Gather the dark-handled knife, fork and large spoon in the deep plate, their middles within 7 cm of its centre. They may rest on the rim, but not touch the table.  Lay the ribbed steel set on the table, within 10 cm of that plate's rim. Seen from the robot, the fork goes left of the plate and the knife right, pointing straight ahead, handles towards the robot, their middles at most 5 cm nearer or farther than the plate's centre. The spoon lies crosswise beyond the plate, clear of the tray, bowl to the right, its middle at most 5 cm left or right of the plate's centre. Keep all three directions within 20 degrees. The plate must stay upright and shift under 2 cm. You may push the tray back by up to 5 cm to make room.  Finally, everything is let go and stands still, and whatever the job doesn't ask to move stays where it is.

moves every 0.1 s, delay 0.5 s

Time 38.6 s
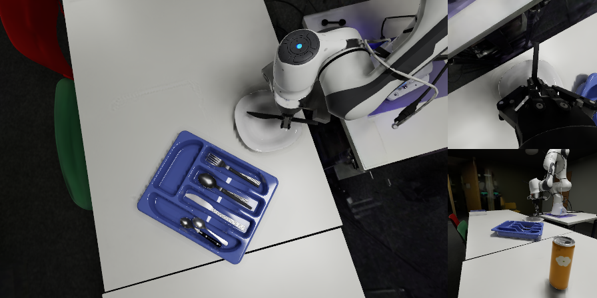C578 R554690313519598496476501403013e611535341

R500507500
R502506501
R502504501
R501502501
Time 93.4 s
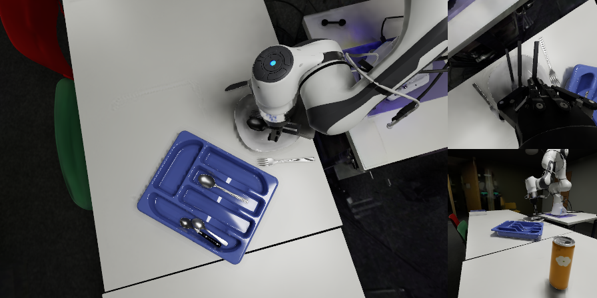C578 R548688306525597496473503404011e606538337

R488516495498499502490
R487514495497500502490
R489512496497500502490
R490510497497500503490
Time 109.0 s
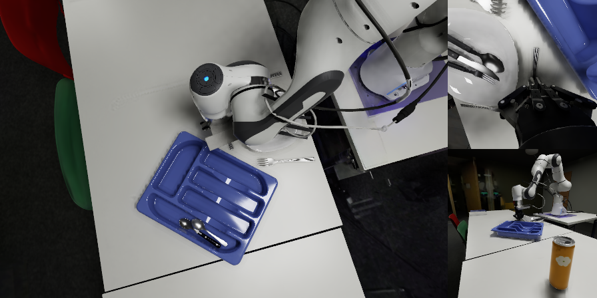C578 R505705312510599503407510464007e582559324

R506433505
R512418508501501501500
R520410511500501503540
R528407513499501504540
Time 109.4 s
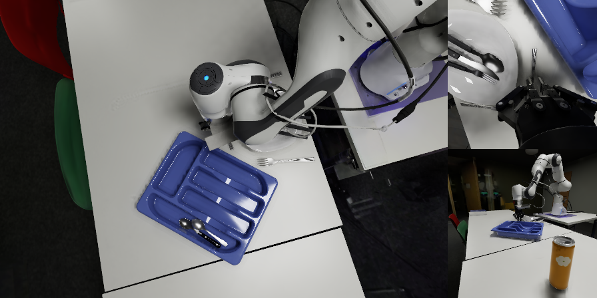C578 R504703312509600503407510463018e584557325

R535409515498501504540
R539411517497501504540
R538419516497501504540
R536426515497500504540
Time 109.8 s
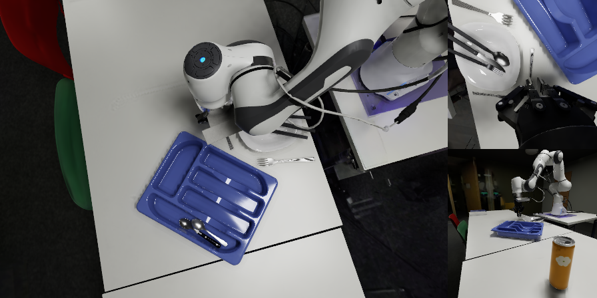C578 R503682313508600503407509463021e593548331

R531439512498500503532
R526449510499500502523
R519465507499501501514
R513476505500501500506
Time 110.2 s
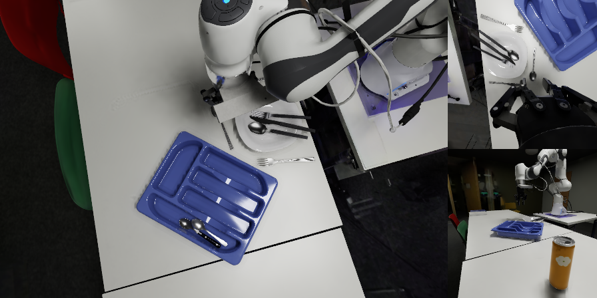C578 R511655317503600502407504463055e611536344

R507488502
R503496501
hold
R499502499
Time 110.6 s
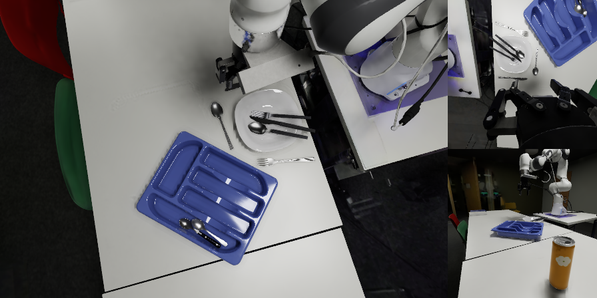C578 R519637321500600500407500463087e625531355

R498501499
R498501498
R498500498
R498500498
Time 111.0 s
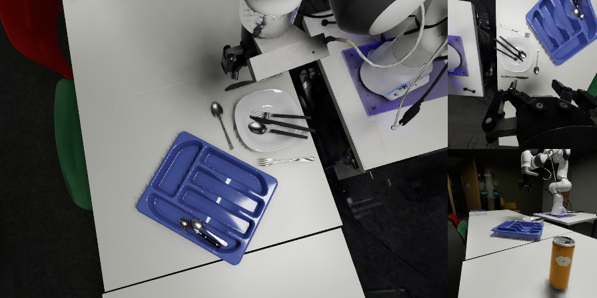C578 R521634322500600499407500463087e629531358

R497500499
R497500499
R497500500
R497500500
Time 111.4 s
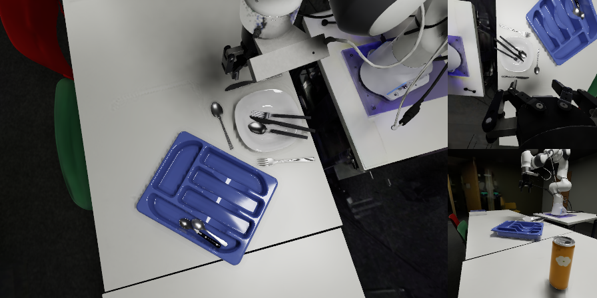C578 R521634322500600500407500464087e629531358

R497500500
R498500500
hold
hold
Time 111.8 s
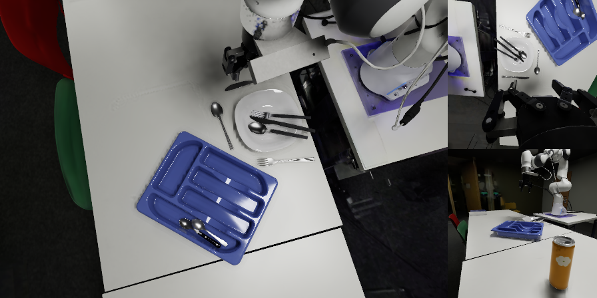C578 R521634322500600500407500464087e629531358

hold
hold
hold
hold
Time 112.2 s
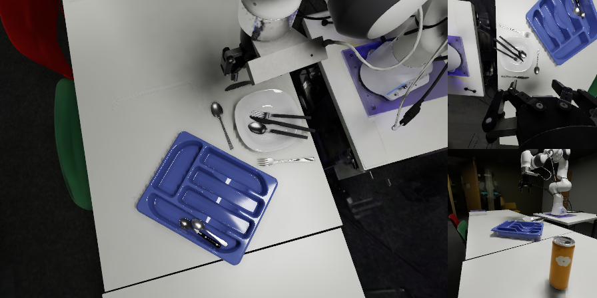C578 R521634321500600500407501464087e629531357

hold
hold
hold
hold
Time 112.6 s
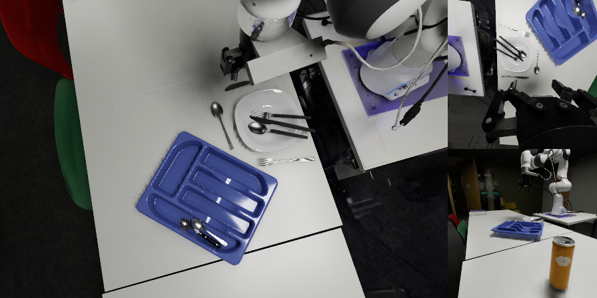C578 R521634322500600500407501464087e628531357

hold
hold
hold
hold
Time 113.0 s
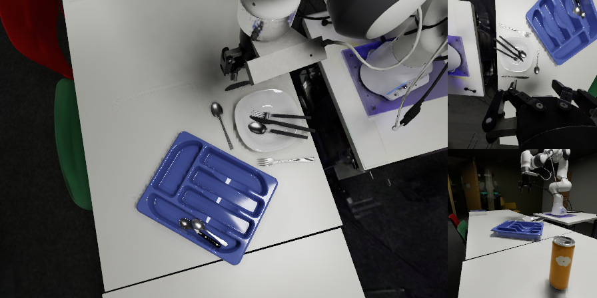C578 R521634322500600500407501464087e628531357

done
